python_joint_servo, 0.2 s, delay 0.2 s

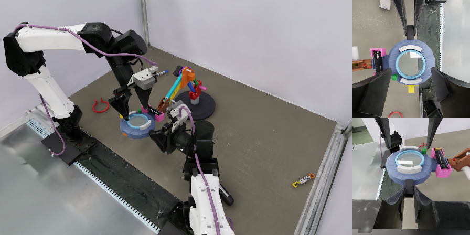R joints 37 37 13 19 -51 5, 106 -58 193, 3 100 -6, 99 -4 -16, 16. L joints -55 78 81 -62 28 25, 115 24 242, -14 -64 -76, -99 2 16, 79. Camera -230 -399 776, 54 42 -73, 60 -80 -1
right.servo_j([0.647, 0.646, 0.235, 0.331, -0.881, 0.081])
right.gripper.move(0.016)
left.servo_j([-0.968, 1.365, 1.409, -1.086, 0.482, 0.433])
left.gripper.move(0.079)

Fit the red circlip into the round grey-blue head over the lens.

right.gripper.move(0.000)
left.servo_j([-0.915, 1.204, 1.383, -1.148, 0.305, 0.198])
left.gripper.move(0.052)
